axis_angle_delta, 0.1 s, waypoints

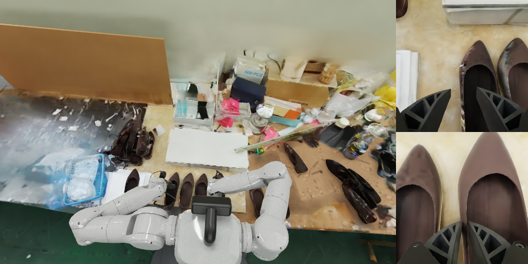R 287 -41 59, 24 -3 -97, -7 -100 1, 9. L 298 254 118, 39 -1 -92, -3 -100 0, 43. Camera -88 36 1347, 53 3 -84, 8 -100 1

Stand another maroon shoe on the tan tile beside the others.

right position: 0.1 2.1 -1.8; rotation: 0.16 0.88 0.45 0.5; gripper: 0.0
left position: 0.0 0.0 -0.1; rotation: 0.14 0.99 -0.01 0.6; gripper: 4.4
